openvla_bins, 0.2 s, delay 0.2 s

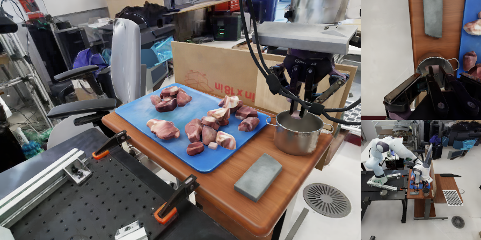R 245 -22 447, 9 85 51, -66 -33 67, 16. Camera 358, -11 -84 -54

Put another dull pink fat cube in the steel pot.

129 136 133 128 128 128 49
